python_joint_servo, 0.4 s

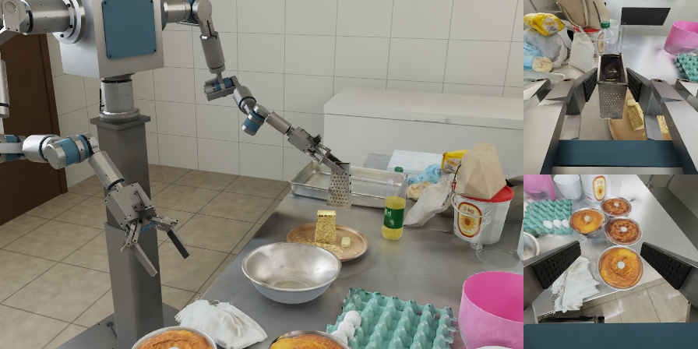R joints 111 -75 -86 -79 17 53 -7, 628 -412 265, 74 -2 -67, -1 -100 1, 93. L joints -86 -68 128 -92 45 52 -84, 608 454 246, 82 23 -53, 28 -96 0, 44. Torso joints 359. Base. Camera 1386 -1139 862, -54 77 -34, 82 58 0
right.servo_j([1.939, -1.313, -1.504, -1.371, 0.304, 0.927, -0.130])
right.gripper.move(0.093)
left.servo_j([-1.506, -1.184, 2.242, -1.607, 0.794, 0.899, -1.458])
left.gripper.move(0.044)
torso.move(0.359)
base.move(0.000, 0.000, 0.000)

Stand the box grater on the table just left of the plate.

left.servo_j([-1.489, -1.145, 2.218, -1.569, 0.805, 0.810, -1.494])
left.gripper.move(0.034)
